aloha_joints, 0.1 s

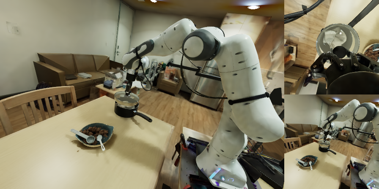R joints 3 35 -30 -97 23 127 -51, 629 -258 180, 3 1 -100, -28 96 0, 55. Camera 295 514 554, 25 -89 -39, -92 -34 20
[0.051, 0.610, -0.525, -1.687, 0.397, 2.222, -0.895, 0.63]

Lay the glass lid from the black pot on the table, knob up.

[0.172, 0.502, -0.553, -1.774, 0.324, 2.192, -0.752, 0.17]
